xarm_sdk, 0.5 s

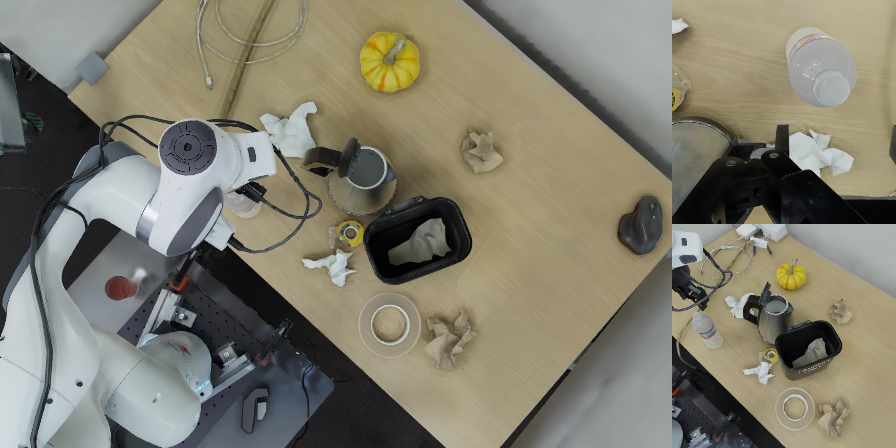R 366 101 249, 4 4 -100, -13 99 3, 65. Camera 333 -157 1354, 8 7 -99, 65 -76 0
arm.set_servo_cartesian([366.2, 101.4, 248.8, 178.0, 2.8, -172.8])
arm.set_gripper_position(628)

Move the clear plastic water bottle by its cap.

arm.set_servo_cartesian([352.2, 105.1, 234.5, 180.0, -0.1, -173.3])
arm.set_gripper_position(593)
